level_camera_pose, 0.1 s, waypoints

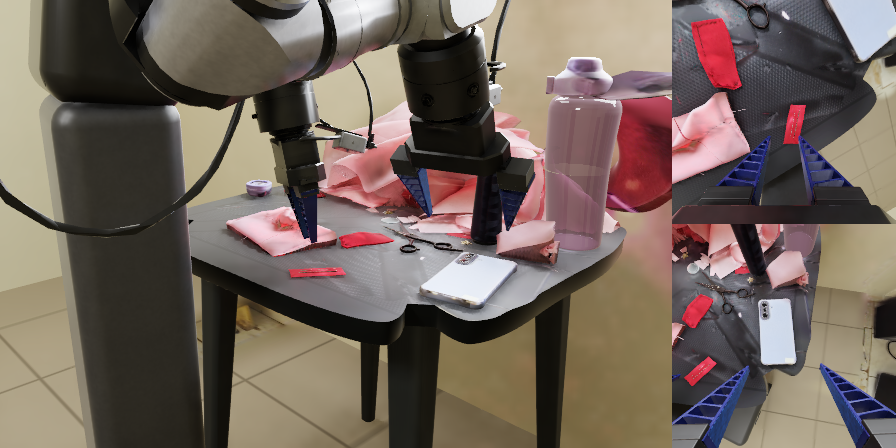R 164 210 721, 28 87 41, 82 0 -57, 102. L -38 277 851, 23 97 -10, 29 -16 -94, 43. Camera 330, 0 29 96, 100 0 0
R541552430528587541582500443102 L491569463523597490529484406043

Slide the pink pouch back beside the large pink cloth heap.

R541553430528587540582500443103 L489568466522597494541485410065
